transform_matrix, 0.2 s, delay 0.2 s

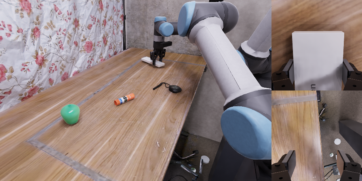R 302 -441 314, 0 0 -100, -99 12 0, 52. L 605 -378 29, 1 0 -100, 42 91 0, 54. Camera 253 705 436, 38 -78 -49, -90 -44 0
right matrix: -0.115 -0.993 -0.005 0.302 -0.993 0.115 -0.003 -0.441 0.003 0.004 -1.000 0.314; gripper: 0.052
left matrix: -0.907 0.421 0.007 0.605 0.421 0.907 -0.004 -0.378 -0.008 -0.001 -1.000 0.029; gripper: 0.054

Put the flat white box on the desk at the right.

right matrix: -0.116 -0.993 -0.005 0.302 -0.993 0.116 -0.003 -0.441 0.003 0.005 -1.000 0.314
left matrix: -0.907 0.421 0.004 0.605 0.421 0.907 -0.002 -0.377 -0.005 0.000 -1.000 0.020; gripper: 0.014
